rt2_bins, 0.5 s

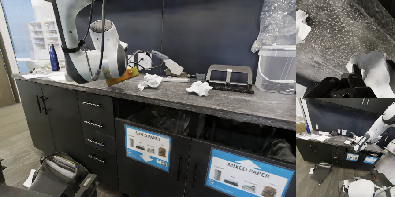R 727 68 66, 74 18 -65, -47 83 -31, 34. Camera 34 -242 223, 92 21 -32, 23 -97 1

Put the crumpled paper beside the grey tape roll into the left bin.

0 52 114 67 120 151 109 255
